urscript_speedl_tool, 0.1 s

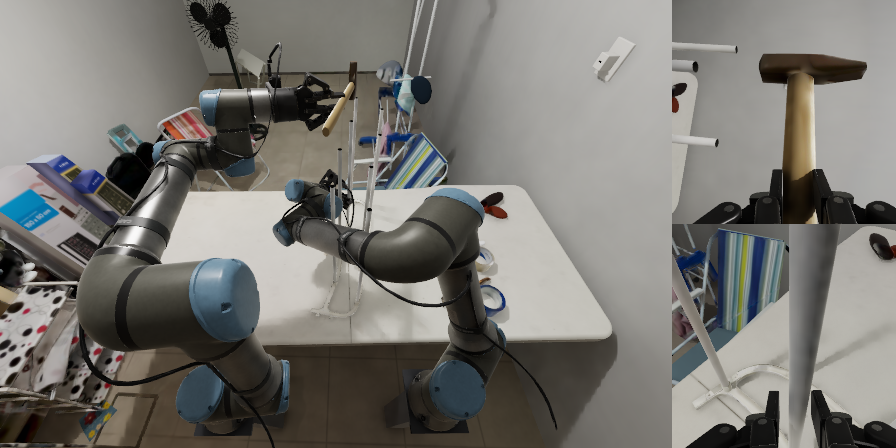R 46 797 774, 62 62 48, 62 0 -79, 27. L 5 337 674, 95 9 31, 6 -99 11, 25. Camera 970, -1 78 63, 100 1 0

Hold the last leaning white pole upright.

speedl(in_tool([-0.024, -0.003, -0.029, -0.11, -0.12, 0.05]), a=5) # right
rq_move(150) # right
speedl(in_tool([0.047, -0.040, -0.086, 0.19, 0.39, 0.22]), a=5) # left
rq_move(255) # left
